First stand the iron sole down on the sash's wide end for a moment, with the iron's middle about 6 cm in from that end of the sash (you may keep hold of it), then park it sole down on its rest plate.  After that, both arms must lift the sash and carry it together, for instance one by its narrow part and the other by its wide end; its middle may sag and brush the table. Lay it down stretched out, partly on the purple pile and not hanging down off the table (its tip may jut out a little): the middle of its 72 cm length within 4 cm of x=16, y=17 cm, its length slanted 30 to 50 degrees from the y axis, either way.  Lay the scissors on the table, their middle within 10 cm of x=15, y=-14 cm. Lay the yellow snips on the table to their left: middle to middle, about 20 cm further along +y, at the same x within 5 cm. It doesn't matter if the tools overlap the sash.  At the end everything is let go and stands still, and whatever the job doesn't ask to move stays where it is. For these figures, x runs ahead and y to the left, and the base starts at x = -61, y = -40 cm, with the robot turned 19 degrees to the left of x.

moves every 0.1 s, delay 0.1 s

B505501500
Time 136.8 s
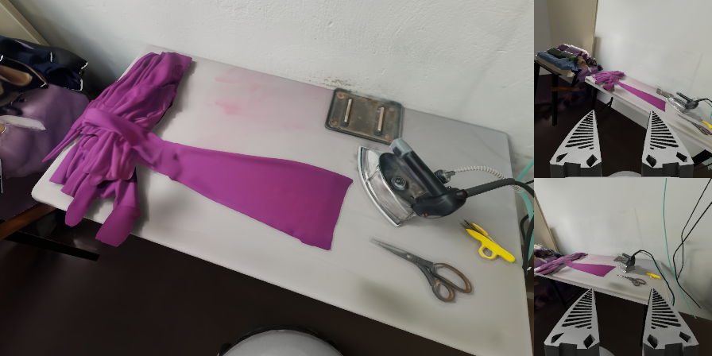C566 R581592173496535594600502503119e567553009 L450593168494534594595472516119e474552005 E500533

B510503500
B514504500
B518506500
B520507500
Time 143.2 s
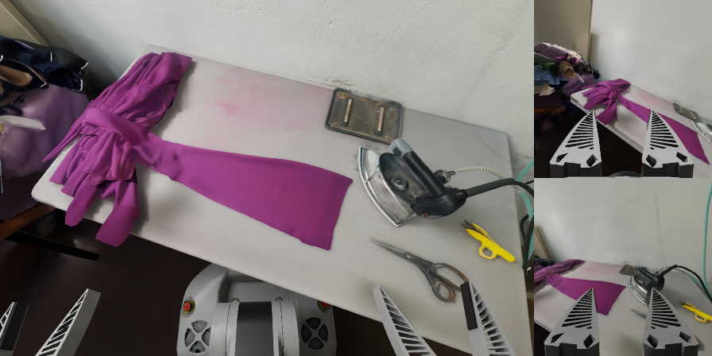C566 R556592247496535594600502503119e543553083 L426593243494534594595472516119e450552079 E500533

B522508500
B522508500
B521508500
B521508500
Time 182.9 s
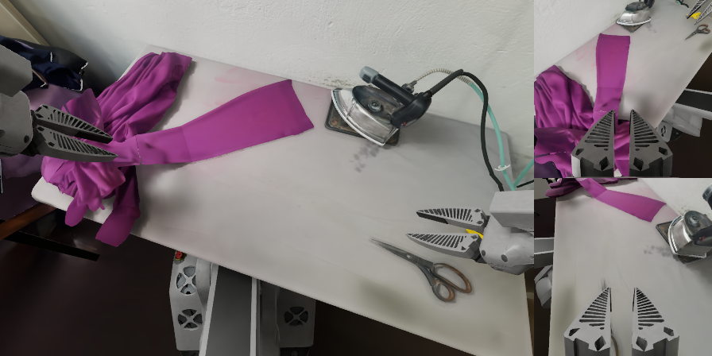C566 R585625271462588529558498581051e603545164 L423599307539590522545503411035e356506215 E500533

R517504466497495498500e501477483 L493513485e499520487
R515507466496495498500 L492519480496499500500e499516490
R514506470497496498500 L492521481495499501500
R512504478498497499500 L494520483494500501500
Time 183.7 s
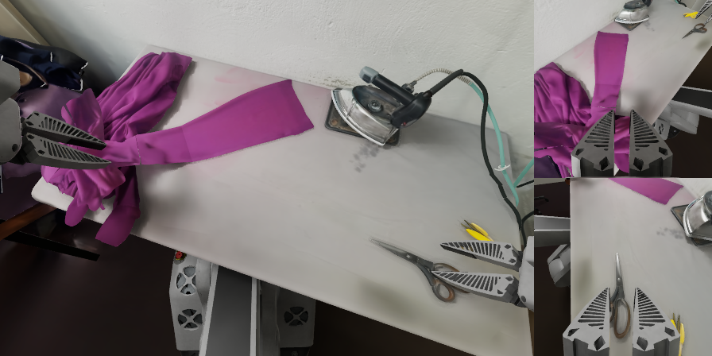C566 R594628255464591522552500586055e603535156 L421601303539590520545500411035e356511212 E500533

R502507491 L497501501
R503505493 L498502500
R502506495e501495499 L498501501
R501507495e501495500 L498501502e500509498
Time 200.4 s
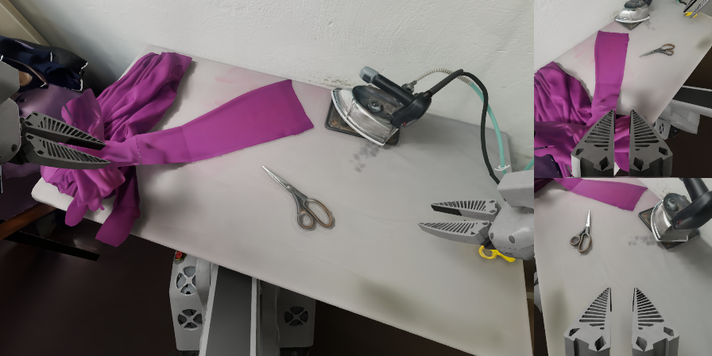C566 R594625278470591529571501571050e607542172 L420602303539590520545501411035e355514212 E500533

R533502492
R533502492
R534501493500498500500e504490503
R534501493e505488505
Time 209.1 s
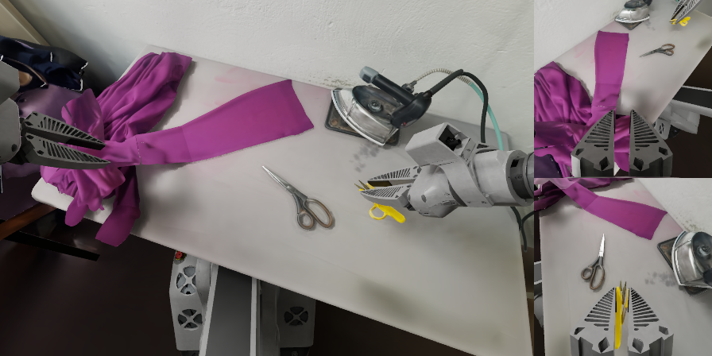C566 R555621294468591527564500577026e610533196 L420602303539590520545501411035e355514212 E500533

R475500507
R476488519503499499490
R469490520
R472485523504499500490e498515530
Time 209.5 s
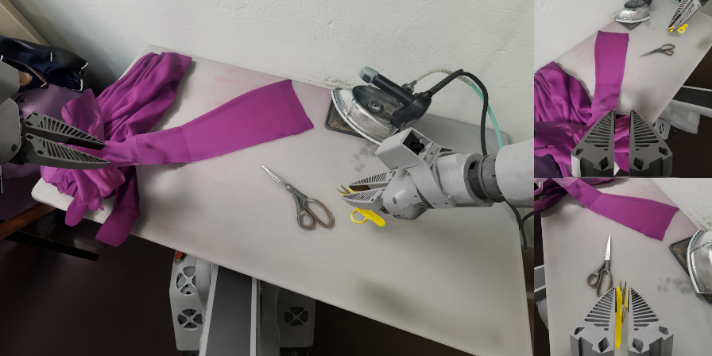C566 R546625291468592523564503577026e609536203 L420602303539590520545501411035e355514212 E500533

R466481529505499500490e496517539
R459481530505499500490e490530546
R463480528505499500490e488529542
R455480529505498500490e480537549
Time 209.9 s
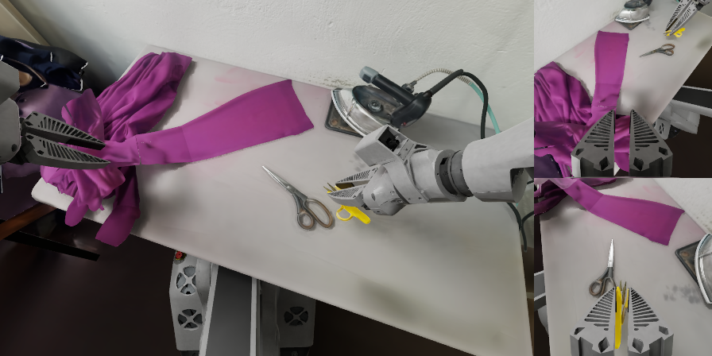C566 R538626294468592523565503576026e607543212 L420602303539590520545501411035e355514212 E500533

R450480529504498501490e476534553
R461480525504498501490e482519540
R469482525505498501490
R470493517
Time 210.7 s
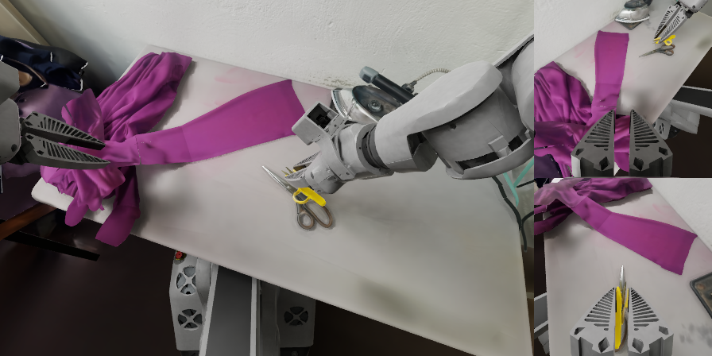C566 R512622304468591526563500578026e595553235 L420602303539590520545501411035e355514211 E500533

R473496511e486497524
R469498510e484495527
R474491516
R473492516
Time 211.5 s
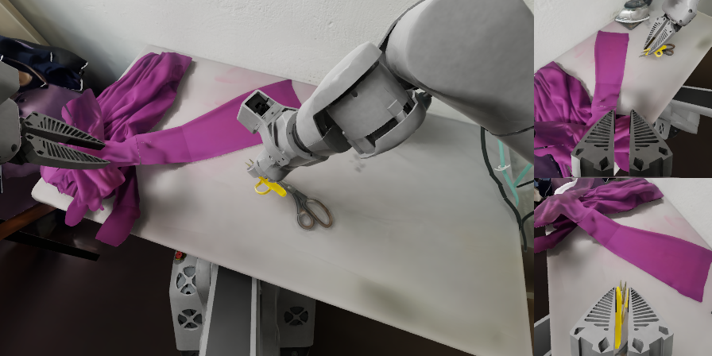C566 R492623308468591525562500579026e582554251 L420602303539590520545501411035e355514212 E500533

R474495514
R472499509
R468503510500500500490e480490521
R473502508e487485518
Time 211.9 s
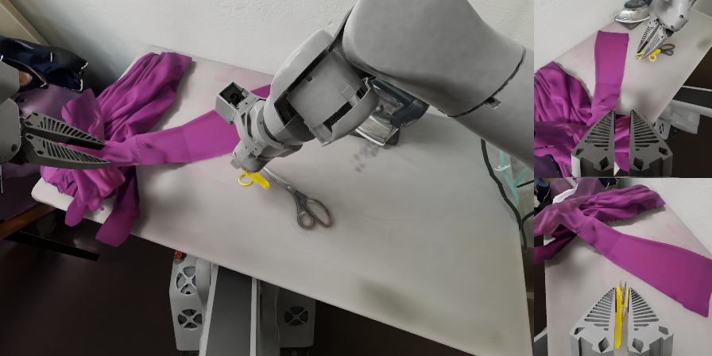C566 R481624311468591525562500579026e575552257 L420602303539590520545501411035e355514212 E500533

R477498513
R477506512
R481518508
R486523505e492502503
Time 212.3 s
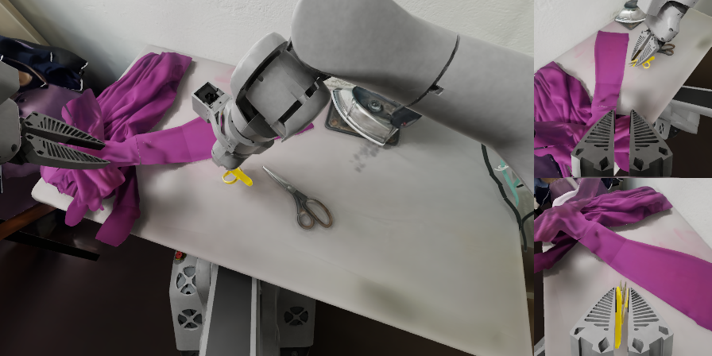C566 R473626315468591527562499579026e570551261 L420602303539590520545501411035e355514212 E500533

R491526500e497501501
R494518506
R497515505
R498515501
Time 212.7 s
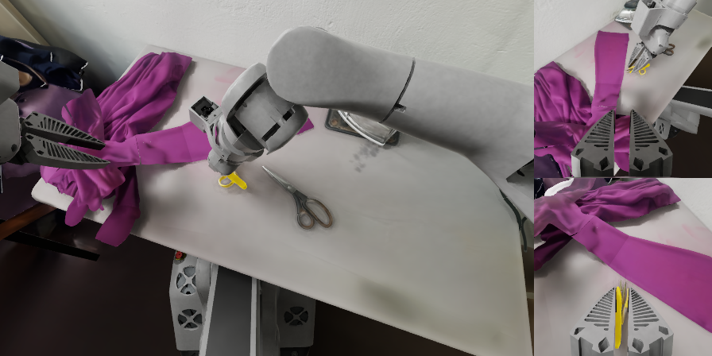C566 R471635315467591526562499579026e568552261 L420602303539590520545501411035e355514212 E500533

R499510500
R499507500
R500504501
R500503501e502496501
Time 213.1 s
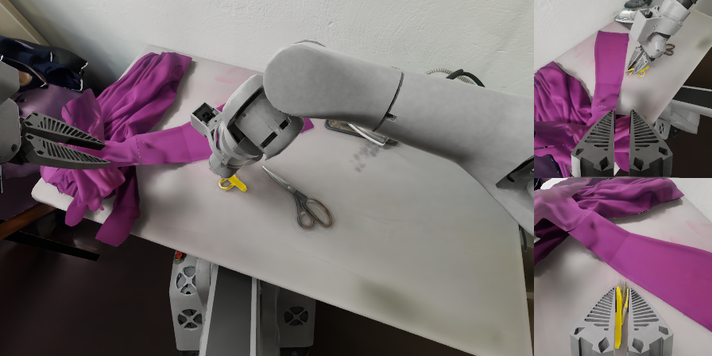C566 R470638315467591526562499579026e567553261 L420602303539590520545501411035e355514212 E500533

R500502501499500501519
R500499503500500501519
R503499505501501500518
R502500503
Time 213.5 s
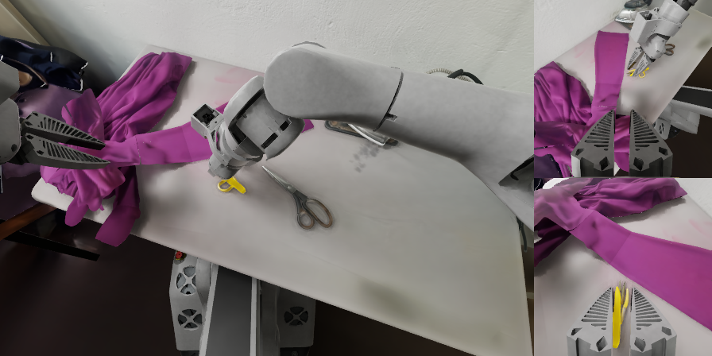C566 R470638315467591526562500579043e568553261 L420602303539590520545501411035e355514212 E500533

hold
hold
hold
R501495499
R502490498
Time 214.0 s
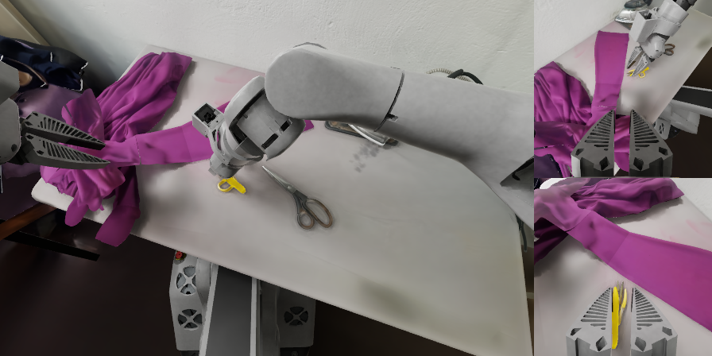C566 R470638315467591526562500579043e569552261 L420602303539590520545501411035e355514212 E500533

R506480497
R508472496
R508476498
R507482500
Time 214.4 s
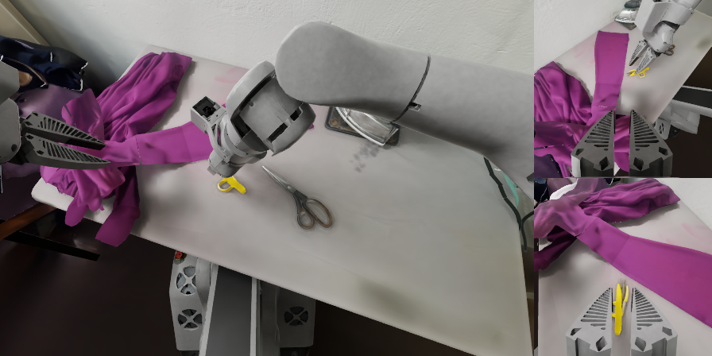C566 R472630313466591526562501578043e571549261 L420602303539590520545501411035e355514212 E500533

R504490501
R503495502
R502498502
R502499501
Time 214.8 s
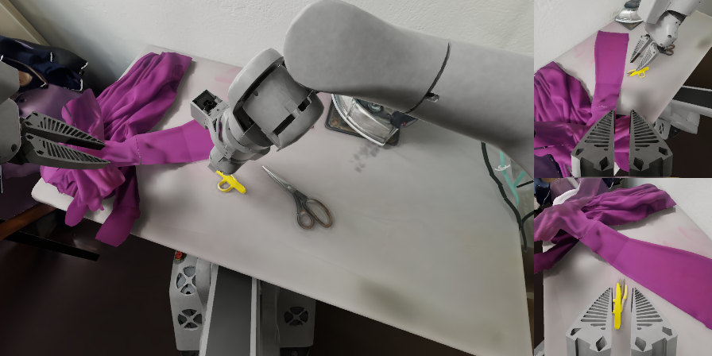C566 R473627313467591526562500578043e572548261 L420602303539590520545501411035e355514212 E500533

R501499501
R501499501e500495502
Re500496502
hold
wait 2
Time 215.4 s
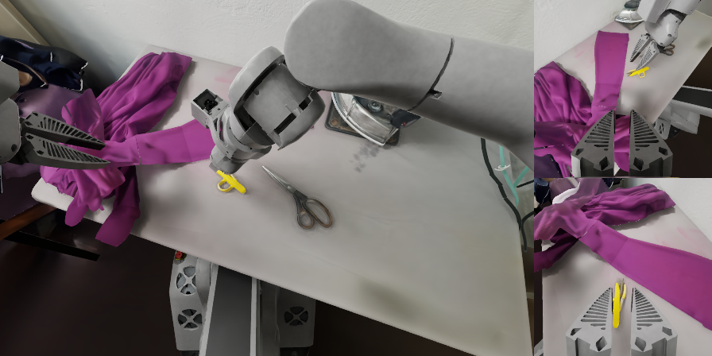C566 R473627313467591526562500579043e573546262 L420602303539590520545501411035e355514212 E500533

R502493498
R505487495
R511475493
R515466490
R518462490
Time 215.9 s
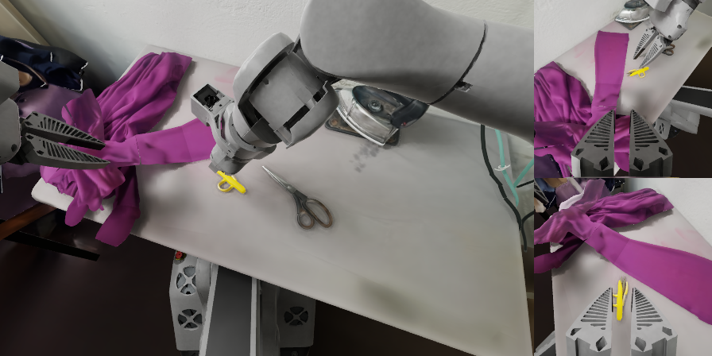C566 R476619309466591525562501578043e576542261 L420602303539590520545501411035e355514212 E500533

R519462490e519468498
R516471493e516469498
R511477499
R505487500
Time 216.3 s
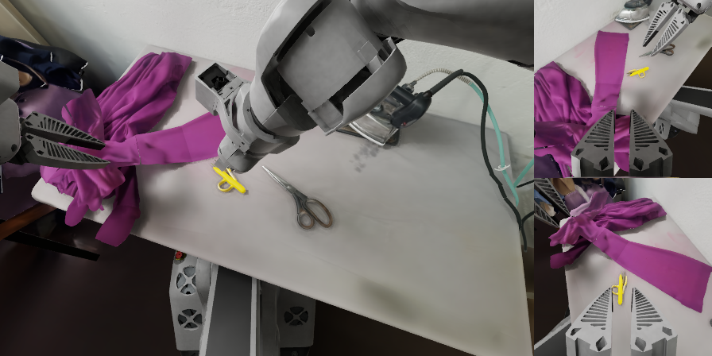C566 R481607305466591526562501579043e582534260 L420602303539590520545501411035e355514212 E500533

R503496501
hold
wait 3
R501502499
hold
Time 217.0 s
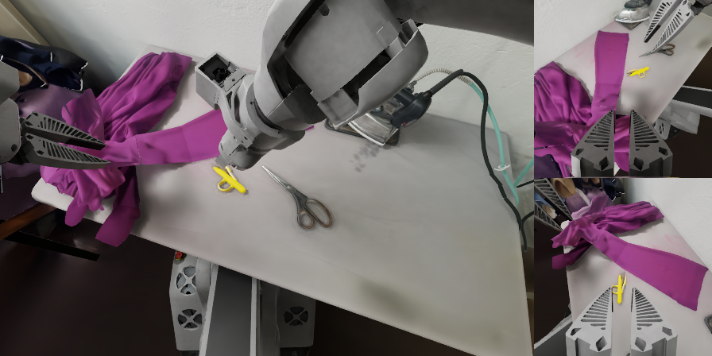C566 R482606305467591526562500579043e583532260 L420602303539590520545501411035e355514212 E500533

hold
hold
hold
hold
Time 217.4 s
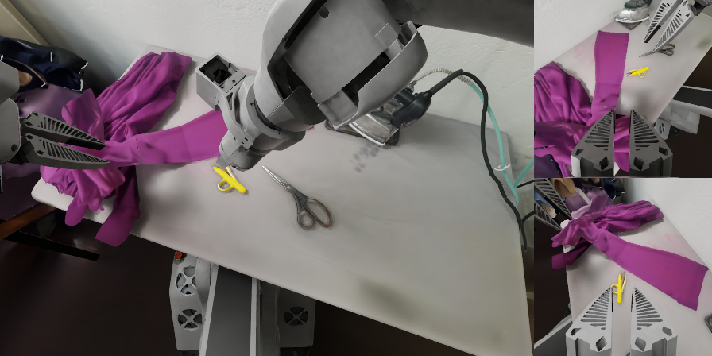C566 R482606305467591526562500579043e583532260 L420602303539590520545501411035e355514212 E500533

hold
hold
hold
hold
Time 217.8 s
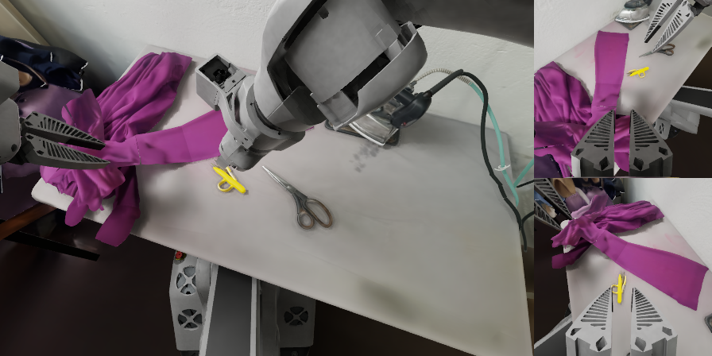C566 R482606305467591526562500579043e583532260 L420602303539590520545501411035e355514212 E500533

hold
hold
hold
hold
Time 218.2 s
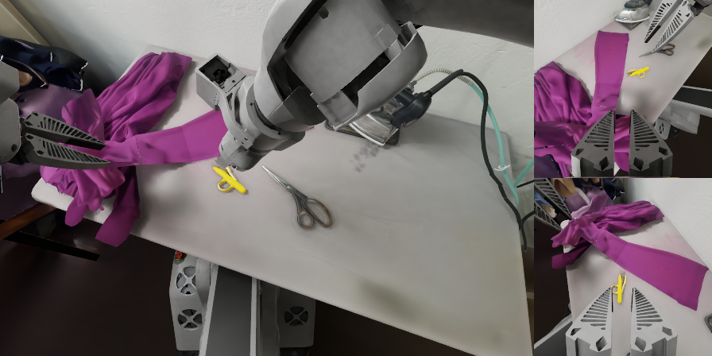C566 R482606305467591526562500579043e583532260 L420602303539590520545501411035e355514212 E500533

done
